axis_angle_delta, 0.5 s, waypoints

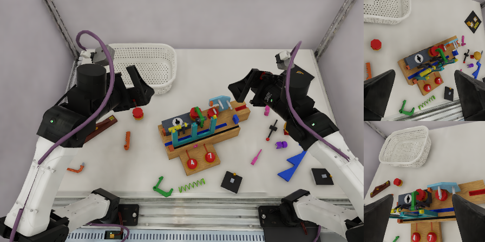R 314 -128 315, 86 44 -27, 29 -84 -47, 91. L 253 183 366, 83 -33 -46, -11 -89 44, 90. Camera -182 46 958, 50 1 -86, 1 -100 -1

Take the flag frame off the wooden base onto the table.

left position: -1.0 -0.7 -2.5; rotation: 0.87 0.10 -0.49 21.5
